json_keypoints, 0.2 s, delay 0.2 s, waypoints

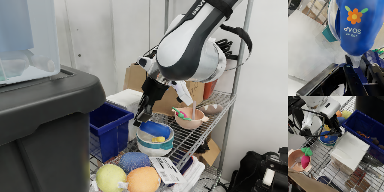R 718 -8 95, 38 21 -90, -67 73 -11, 21. Camera 350 344 380, 65 -67 -36, -73 -69 -1
{"arm": {"points": [672.0, -32.6, 202.8, 731.5, -22.7, 97.1, 703.8, 7.6, 92.3]}}

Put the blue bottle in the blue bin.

{"arm": {"points": [658.6, -42.9, 303.8, 708.3, -24.7, 195.6, 694.7, -10.1, 193.7]}}
